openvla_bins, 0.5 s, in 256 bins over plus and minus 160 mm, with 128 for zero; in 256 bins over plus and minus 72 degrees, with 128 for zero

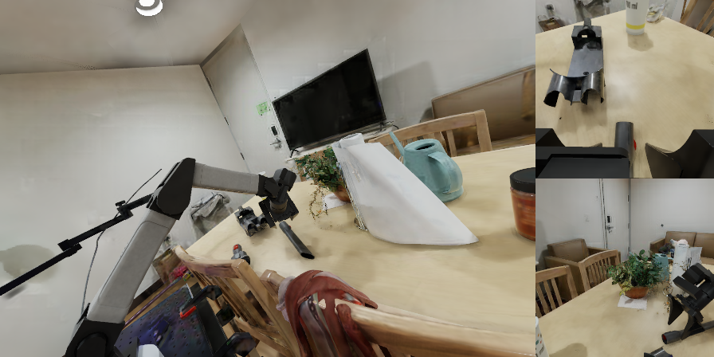R 61 171 763, 4 43 90, 89 -42 16, 65. Camera 394, -40 -89 -22

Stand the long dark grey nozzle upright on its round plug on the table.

130 134 131 128 129 128 221
